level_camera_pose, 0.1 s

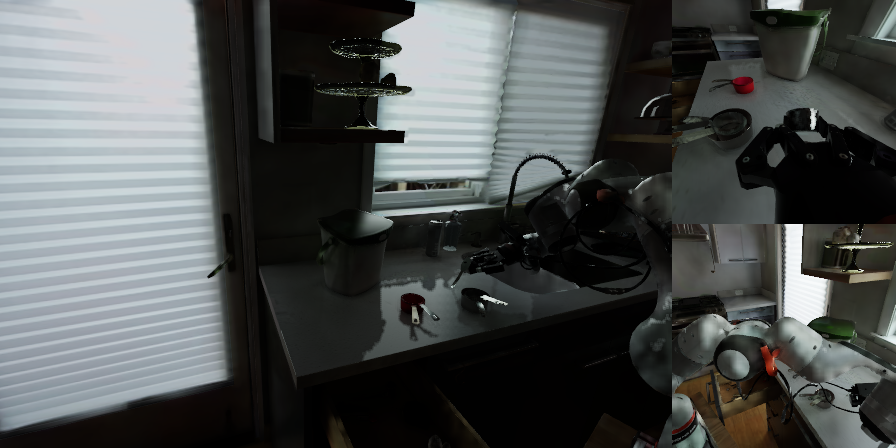R 475 461 1047, -91 40 7, 6 -4 100, 53. Camera 537, 1 29 96, 100 -2 0
R619615512409540507506496600053

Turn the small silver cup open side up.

R623625511409542505505500600013
